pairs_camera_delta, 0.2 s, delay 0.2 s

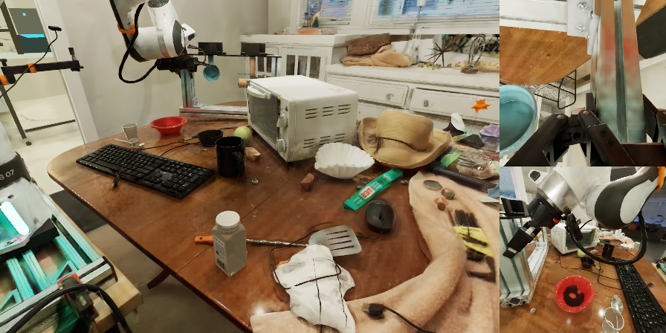R -276 -396 1142, 3 35 94, -100 2 3, 42. Camera 375, -3 -88 -47

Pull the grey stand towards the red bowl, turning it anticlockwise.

position x=+20 y=+36 z=-55 rotation rx=+0.0 ry=-3.8 rz=-2.1 grip=-41
